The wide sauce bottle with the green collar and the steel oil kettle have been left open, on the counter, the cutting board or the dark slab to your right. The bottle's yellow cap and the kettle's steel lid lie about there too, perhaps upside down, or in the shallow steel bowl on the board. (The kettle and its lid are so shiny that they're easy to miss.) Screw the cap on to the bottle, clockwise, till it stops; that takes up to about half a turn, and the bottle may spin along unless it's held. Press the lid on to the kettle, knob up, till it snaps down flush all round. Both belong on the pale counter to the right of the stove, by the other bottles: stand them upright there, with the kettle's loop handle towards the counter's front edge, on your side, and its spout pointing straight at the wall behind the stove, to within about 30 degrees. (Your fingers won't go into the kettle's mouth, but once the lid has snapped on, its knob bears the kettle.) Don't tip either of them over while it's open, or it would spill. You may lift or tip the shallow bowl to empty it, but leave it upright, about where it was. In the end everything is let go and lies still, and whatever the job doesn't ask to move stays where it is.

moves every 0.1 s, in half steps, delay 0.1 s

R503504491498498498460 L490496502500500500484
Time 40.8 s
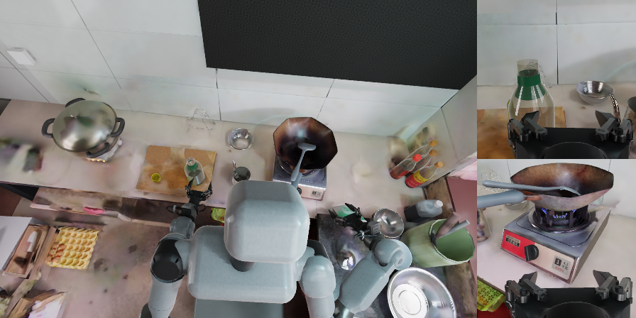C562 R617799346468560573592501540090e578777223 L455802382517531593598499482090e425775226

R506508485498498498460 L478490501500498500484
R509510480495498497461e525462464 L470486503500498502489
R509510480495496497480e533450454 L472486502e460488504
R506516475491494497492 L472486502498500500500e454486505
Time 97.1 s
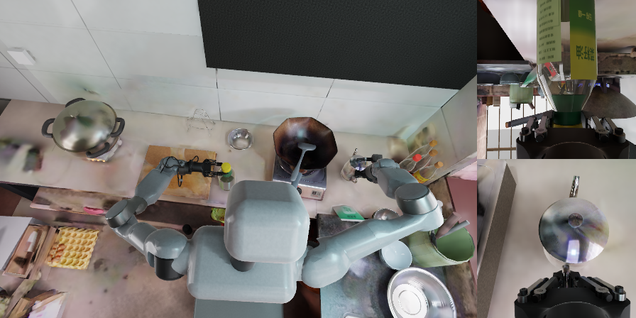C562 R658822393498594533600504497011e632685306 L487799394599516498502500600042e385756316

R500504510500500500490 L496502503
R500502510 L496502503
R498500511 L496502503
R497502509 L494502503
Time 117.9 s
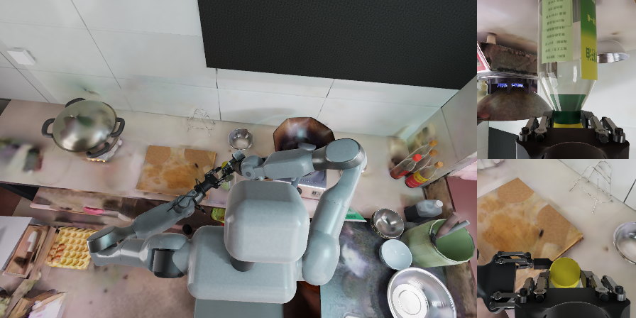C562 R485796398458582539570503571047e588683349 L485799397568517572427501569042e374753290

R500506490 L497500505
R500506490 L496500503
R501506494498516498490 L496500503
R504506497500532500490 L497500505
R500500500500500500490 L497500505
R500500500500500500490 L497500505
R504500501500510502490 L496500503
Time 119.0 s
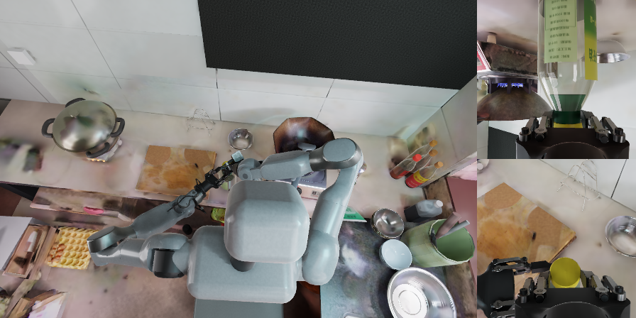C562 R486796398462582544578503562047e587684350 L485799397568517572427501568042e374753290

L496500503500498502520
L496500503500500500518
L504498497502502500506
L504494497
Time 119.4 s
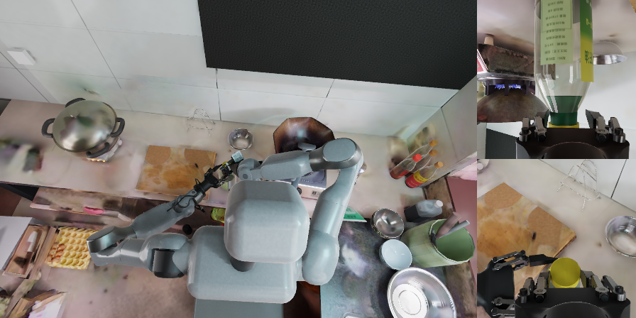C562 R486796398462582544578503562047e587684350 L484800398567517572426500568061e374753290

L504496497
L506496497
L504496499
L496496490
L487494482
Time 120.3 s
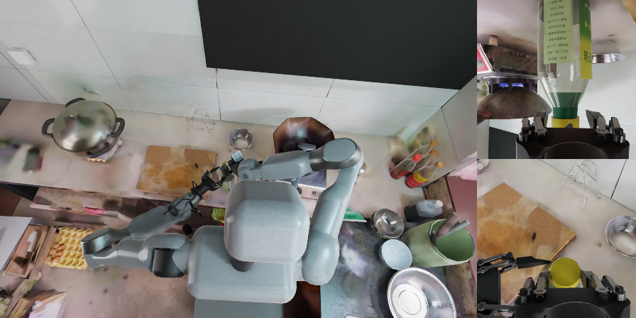C562 R486796398462582544578503562047e587684350 L480798393567517572427500568062e371747287

L481494481
L486496488
R502496502 L486496488
R502494502 L481494483
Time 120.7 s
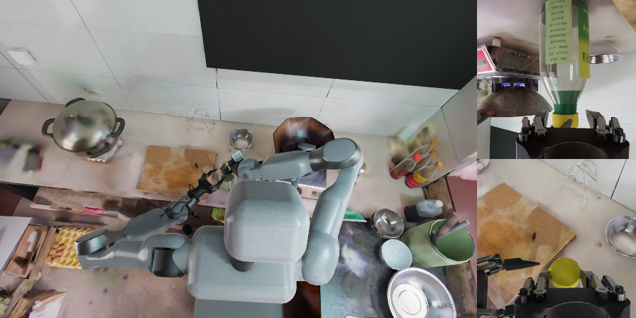C562 R486796398462582544578503562047e587684350 L478797389567517572427500568062e369743285

R500492500 L479494481
R500490500 L481496481
R498488502 L483496482
R499486504 L485498484
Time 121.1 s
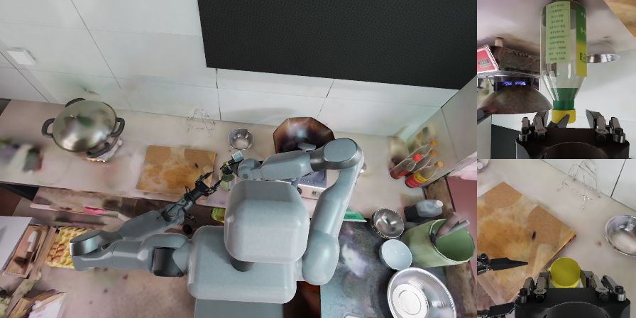C562 R486796397463582543578503562047e587684350 L474796386567516572427500568062e366738284

R497484505 L486496486
R497484507 L486498486
R495482507 L488498488e496490486
R495482509 L493500493e498496486
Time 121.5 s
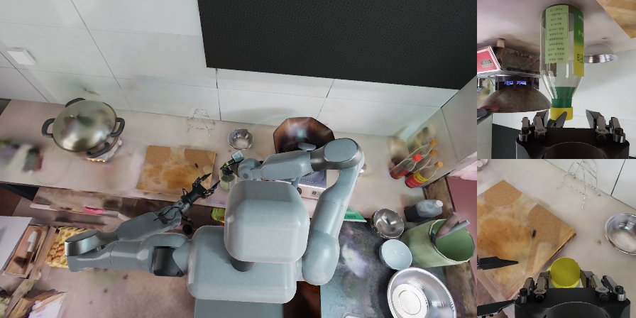C562 R487796396463583542578503562047e587683350 L471796383567517572427500568062e365735283

R493478509
R492472511
R492468513
R490464516
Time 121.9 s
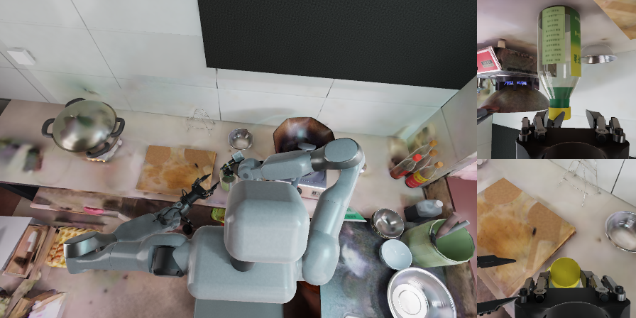C562 R487795396463583542578503562047e587683350 L471796382567517572427500568062e365735281

R490466516
R490468514
R490468514
R490466514
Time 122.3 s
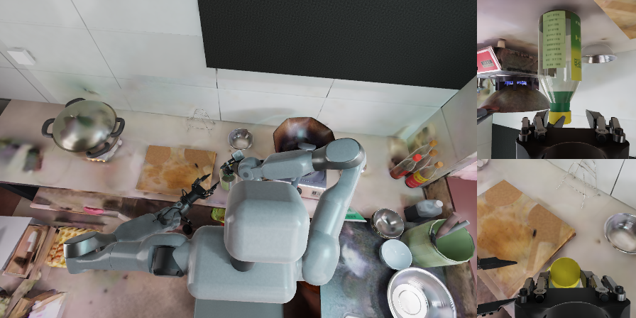C562 R487793396463583542578503562047e588682349 L471796383567517572427500568062e365735281

R490466514
R490466514
R490468516 Le502506489
R490468516 Le502508488
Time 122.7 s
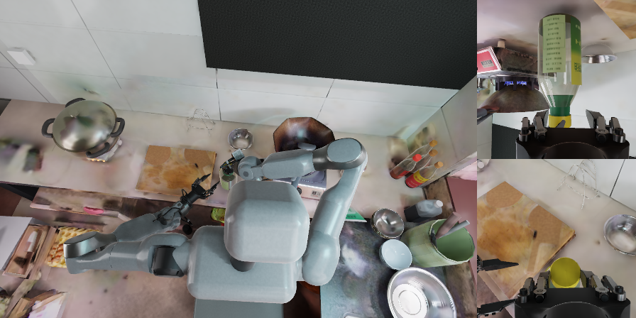C562 R487791396463583542578503562047e588681348 L471796382567517572427500568062e365735281

R490466514
R490470514
R490474514
R492478513
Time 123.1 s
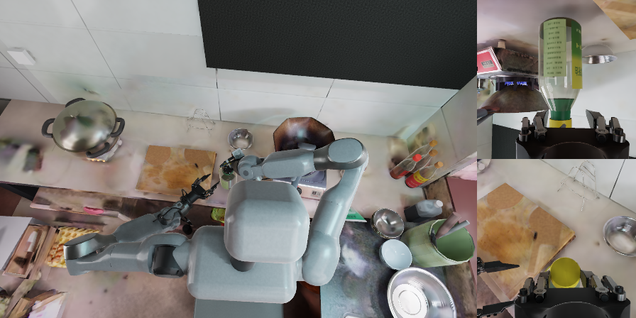C562 R487790396463583542578503562047e589680348 L471796383567517572427500568062e365735280

R492478513
R492478513
R492482511
R495490509
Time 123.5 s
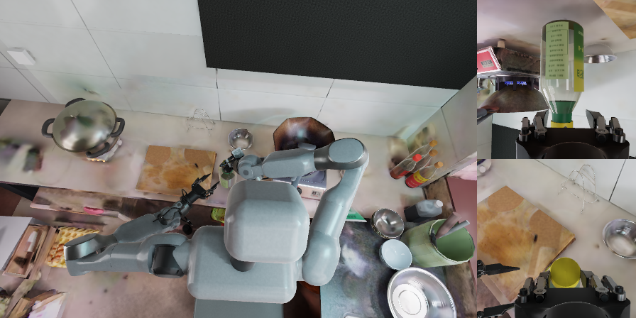C562 R486788397463582543578503562047e589679348 L471796383567517572427500568062e365735280

R499494506
R498496502
hold
hold
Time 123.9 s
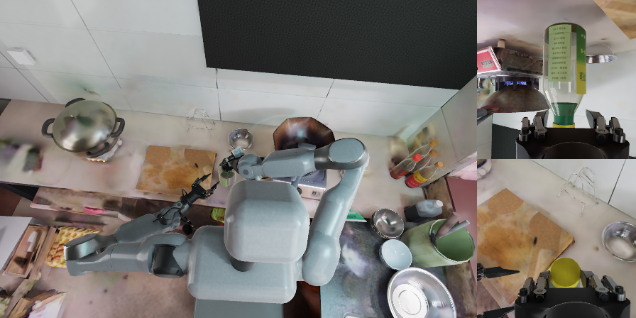C562 R486787398462582544578503562047e589679347 L471796383567517572427500568062e365736280

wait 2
R500478500
R500456502
R512438514507514503490
R526432526511528506490
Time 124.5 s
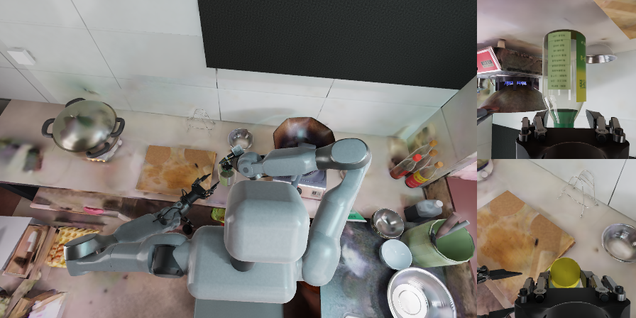C562 R487780398464581546581503559047e590676346 L471796383567517572427500568062e365736280

R531438531513534506490
R532442533511536506490
R531434544511534504490
R528424550509534503490
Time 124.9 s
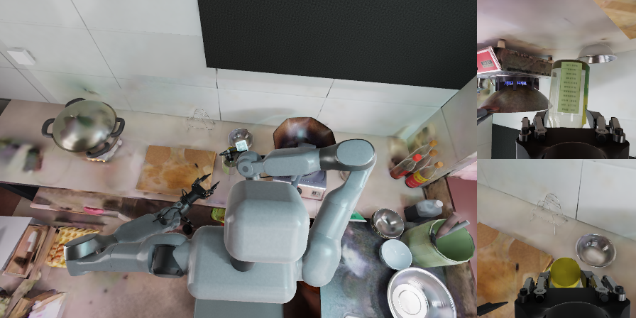C562 R495768405475576560593503536047e590672344 L471796383567517572427500568062e365736280

R526414563508532501490e492496501
R523408567506528501490e495506505
R525414565502524502490
R528418562500522502490
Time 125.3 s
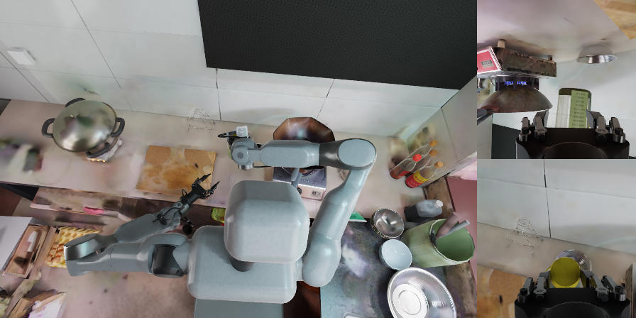C562 R500753416487573567599502517047e589671344 L471796383567517572427500568062e365736280

R537414565502520500490e498500500
R543412566502518500490e502506502
R553422562500518502490
R562428557500516502490
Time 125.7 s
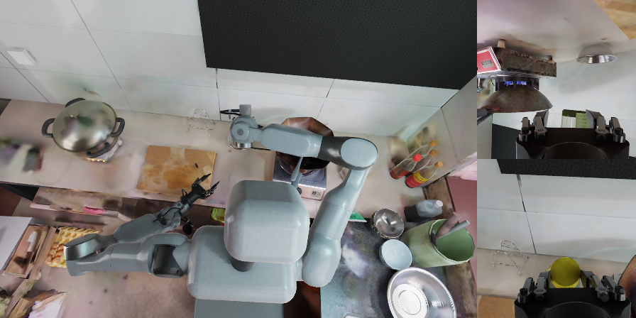C562 R508736428496574568600502503047e589670343 L471796383567517572427500568062e365736280

R553446540502512500490
R538466524504508499490e514510498
R524484510e514516502
R524490510500502500490
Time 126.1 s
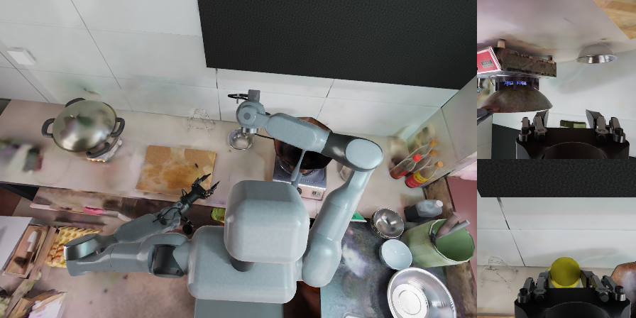C562 R517727434501573569600502496047e591669342 L471796383567517572427500568062e365736280

R528488512500504500490
R530484513500506500490
R529482514
R520484511
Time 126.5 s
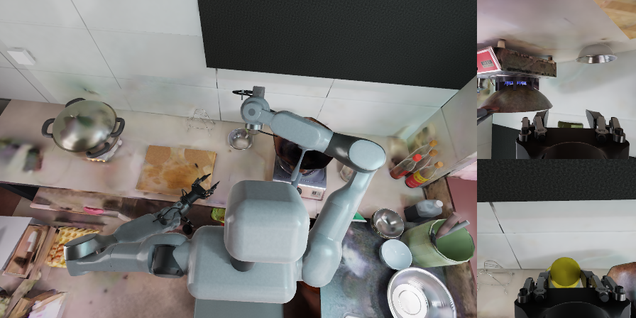C562 R522725436503573568600503493047e593670341 L471796383567517572427500568062e365736280

R522488509500504500490
R526490508
R532488507502504498490e514508496
R534488509
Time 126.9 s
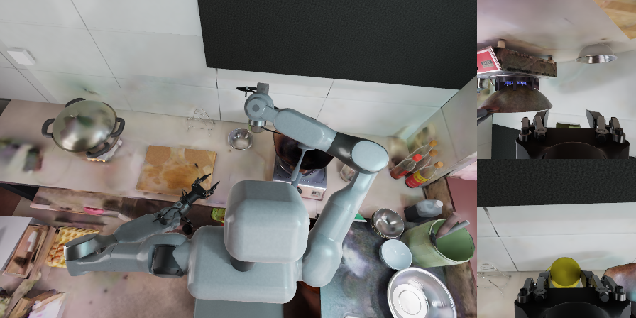C562 R526723438504573568600503491047e595670340 L471796383567517572427500568062e365736280

R532490507500504500490
R532494507
R532492509500504498490
R525492506
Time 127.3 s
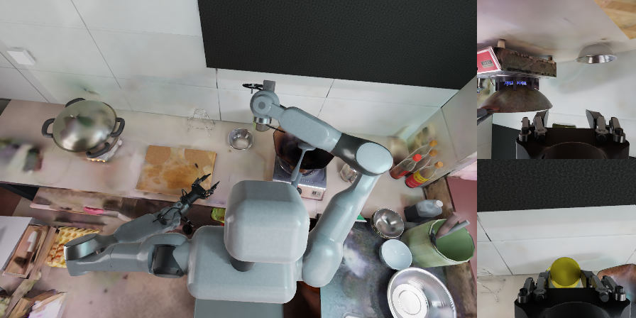C562 R532721439506573568599503488047e597671339 L471796383567517572427500568062e365736280

R525492504
R531494505500502498490
R535494505500504498490
R537494504500506498490
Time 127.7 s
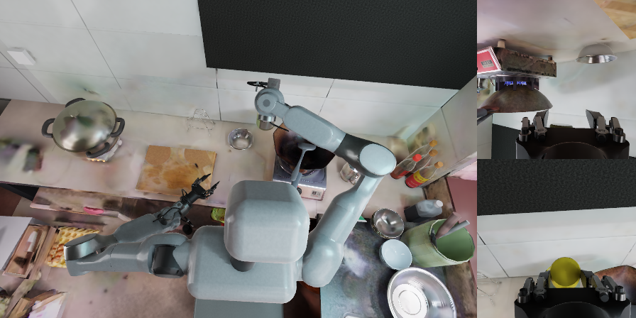C562 R536720439507573568599503487047e599671338 L471796383567517572427500568062e365736280

R537494504
R535494505
R535494505500504498490
R529496503
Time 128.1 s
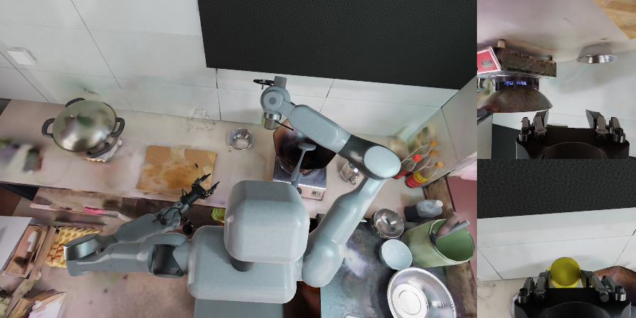C562 R542719440509573568599503484047e602671336 L471796383567517572427500568062e365736280

R529496502500504498490
R531496501
R535496501500504498490e514490484
R537496502e513488482
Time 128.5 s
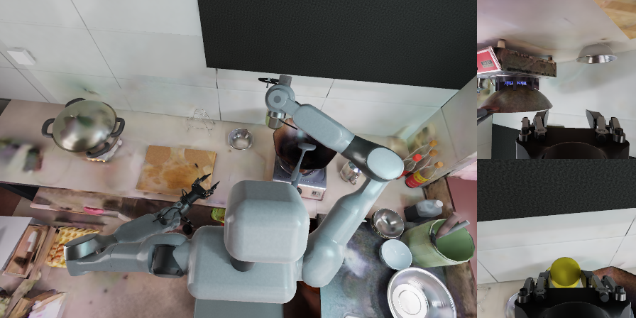C562 R547718440510573567598503482047e604671335 L471796383567517572427500568062e365736280

R535494501502504498490
R536494500
R535496501500504498490
R529498502
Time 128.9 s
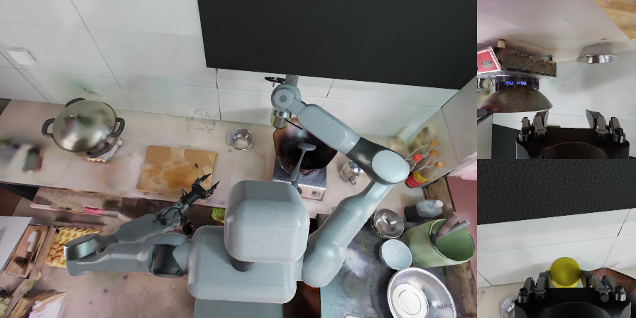C562 R553717440512573567598503479047e606670332 L471796383567517572427500568062e365736280

R529496502
R530498499500502500490
R536496500500504500490
R534496499500504498490e510490484
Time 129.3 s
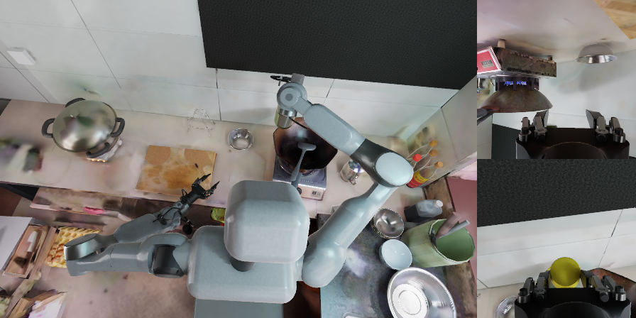C562 R558717440513573567597503477047e609671330 L471796383567517572427500568062e365736280

R534496499e508488485
R536496500500504498490
R536496500
R528498500500504498490
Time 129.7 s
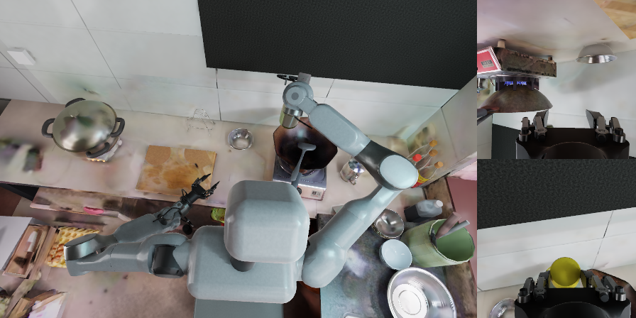C562 R564716440515573566597503475047e611670328 L471796383567517572427500568062e365736280

R528498500
R530498499500504498490
R536498498
R536498498500504498490
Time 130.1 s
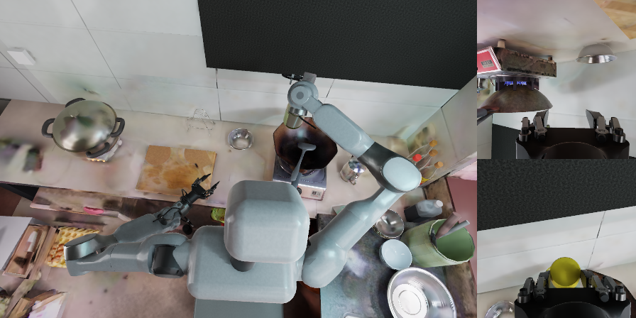C562 R569716439516574566596503473047e613670326 L471796383567517572427500568062e365736280

R536496498e509492482
R534496499500504498490e507490483
R536496498
R528498500
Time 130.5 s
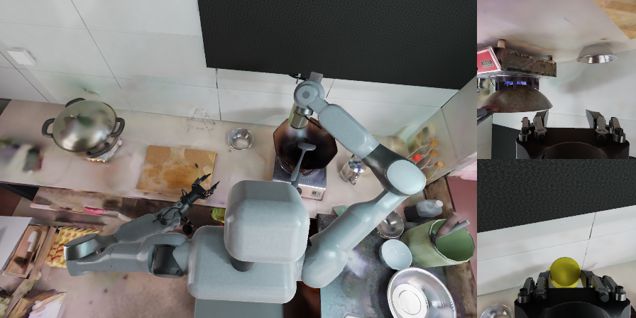C562 R575715439518574565596503471047e614670323 L471796383567517572427500568062e365736280

R528500500500504498490
R530498497
R536498496500504498490
R538498498
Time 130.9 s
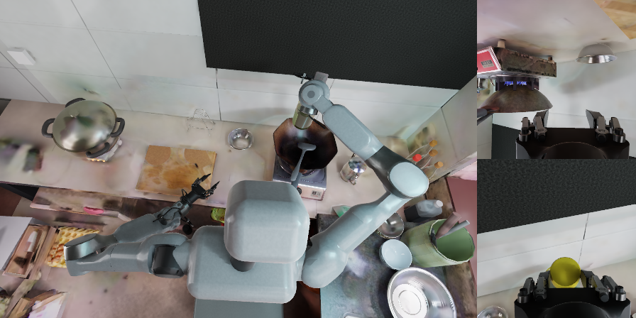C562 R580715438519574565595503469047e616670322 L471796383567517572427500568062e365736280

R536500498500504498490
R536500498e506492485
R534498499500504500490e505490483
R528496498
